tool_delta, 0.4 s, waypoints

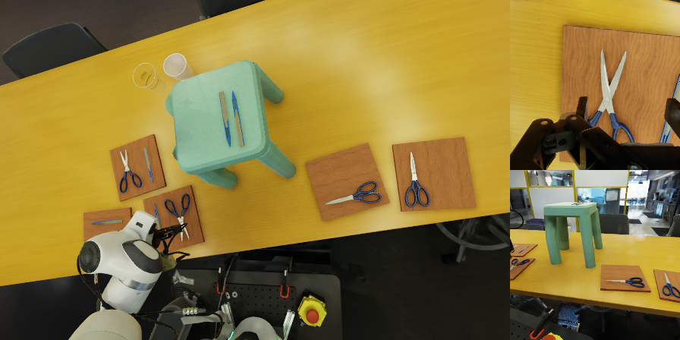R -491 878 -102, 2 100 4, -94 3 -35, 72. Camera 965, -22 97 12, 98 22 0

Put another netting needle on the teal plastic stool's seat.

R445578543497504509499
